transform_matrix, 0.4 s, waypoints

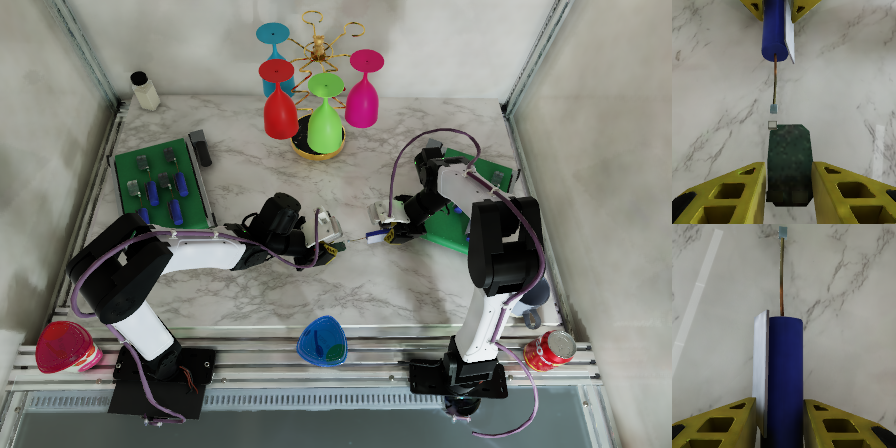R 311 -154 62, -12 53 -84, 95 32 7, 22. L 259 -25 75, 25 -76 -60, -95 -32 1, 23. Camera -175 -30 946, 49 0 -87, 4 -100 3
right matrix: -0.303 0.946 -0.119 0.311 0.785 0.319 0.531 -0.154 0.540 0.067 -0.839 0.062; gripper: 0.022
left matrix: 0.202 -0.947 0.250 0.259 -0.566 -0.321 -0.760 -0.025 0.800 0.012 -0.600 0.075; gripper: 0.023

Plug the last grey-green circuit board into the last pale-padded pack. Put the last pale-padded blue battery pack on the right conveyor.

right matrix: -0.306 0.935 -0.178 0.296 0.711 0.349 0.610 -0.126 0.633 0.060 -0.772 0.071; gripper: 0.000
left matrix: 0.131 -0.957 0.258 0.264 -0.507 -0.288 -0.813 -0.042 0.852 -0.025 -0.522 0.099; gripper: 0.000
